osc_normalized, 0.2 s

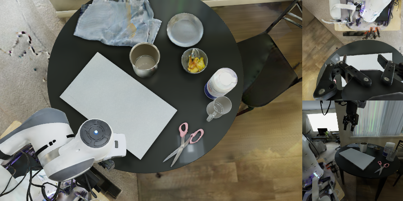R 316 -175 411, -27 5 -96, 1 100 4, 87. Camera 455 -314 1327, 15 12 -98, 63 -78 0

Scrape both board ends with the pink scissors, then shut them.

[0.062, -0.048, -0.062, -0.001, -0.016, -0.002, -0.99]
